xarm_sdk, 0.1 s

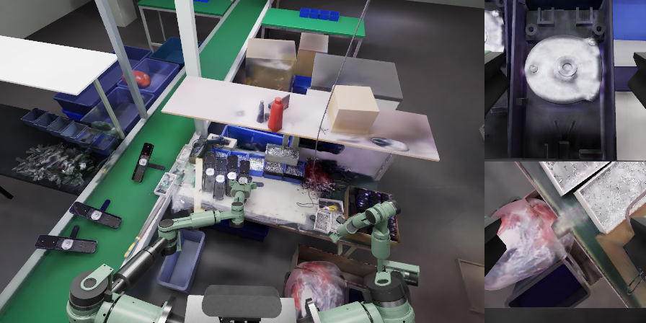R 407 -457 124, 27 0 -96, 62 -77 17, 75. L 716 -3 65, 81 -8 -58, -10 -100 0, 74. Camera -108 5 1244, 63 0 -77, 2 -100 2
right.set_servo_cartesian([406.7, -456.7, 124.2, 169.9, -11.9, 41.1])
right.set_gripper_position(850)
left.set_servo_cartesian([716.5, -3.3, 65.1, 179.9, -54.7, -5.5])
left.set_gripper_position(829)

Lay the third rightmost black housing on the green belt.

right.set_servo_cartesian([406.9, -456.6, 124.4, 169.9, -11.9, 41.1])
left.set_servo_cartesian([719.6, -0.8, 66.7, 180.5, -55.0, -6.1])
left.set_gripper_position(849)
